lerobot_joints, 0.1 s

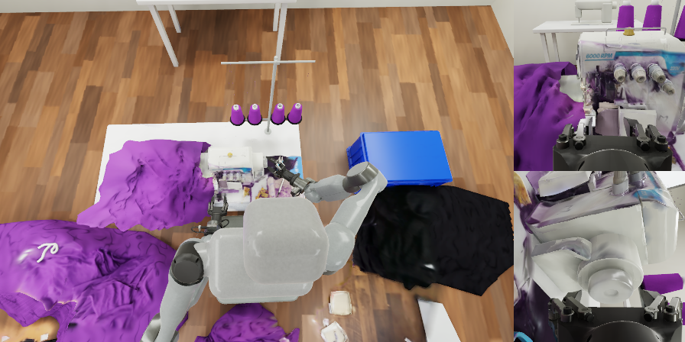R joints 11 50 -119 87 1 0 60, 486 -62 106, 63 76 -17, 26 0 97, 87. L joints 115 -67 -19 -131 -10 9 -21, 298 183 148, 90 -5 -43, -5 -100 0, 49. Camera 11 18 1403, 31 -2 -95, -3 -100 1
{"right_j1.pos": 11.4, "right_j2.pos": 49.8, "right_j3.pos": -119.4, "right_j4.pos": 87.3, "right_j5.pos": 1.3, "right_j6.pos": 0.2, "right_j7.pos": 59.6, "right_grip.pos": 98, "left_j1.pos": 115.1, "left_j2.pos": -66.7, "left_j3.pos": -18.7, "left_j4.pos": -131.0, "left_j5.pos": -10.0, "left_j6.pos": 8.6, "left_j7.pos": -21.4, "left_grip.pos": 55}

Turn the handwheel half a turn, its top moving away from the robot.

{"right_j1.pos": 11.5, "right_j2.pos": 49.8, "right_j3.pos": -119.3, "right_j4.pos": 87.5, "right_j5.pos": 1.3, "right_j6.pos": 0.1, "right_j7.pos": 59.5, "right_grip.pos": 84, "left_j1.pos": 115.1, "left_j2.pos": -66.7, "left_j3.pos": -18.7, "left_j4.pos": -131.0, "left_j5.pos": -10.0, "left_j6.pos": 8.6, "left_j7.pos": -21.4, "left_grip.pos": 56}
